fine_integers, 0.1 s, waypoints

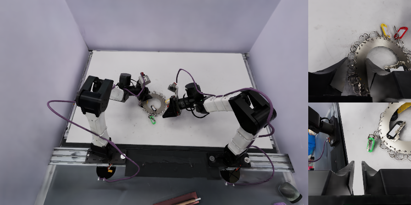R 209 13 88, -8 93 -36, 68 -21 -70, 19. L 375 104 34, 37 -83 -41, -89 -44 9, 42. Camera -186 41 880, 51 3 -86, 3 -100 -2
20934,1306,8789,-18001,-7704,-4290,1856,37521,10424,3374,19124,-11165,11547,4242

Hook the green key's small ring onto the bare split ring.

20933,1306,8791,-17878,-7758,-4387,1771,37507,10451,3324,19188,-11209,11565,6162
